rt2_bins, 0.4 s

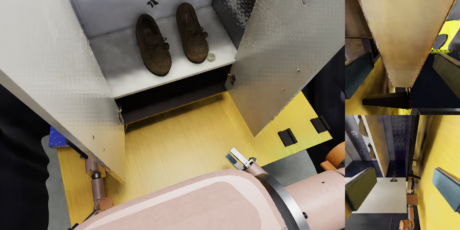R 215 -308 161, 93 38 0, 0 0 -100, 76. L 488 201 95, 99 -10 0, 0 0 100, 78. Camera 55 -8 1108, 38 -14 -91, -33 -94 0

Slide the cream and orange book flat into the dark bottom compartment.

0 128 128 128 128 128 128 5 141 126 128 129 128 128 132
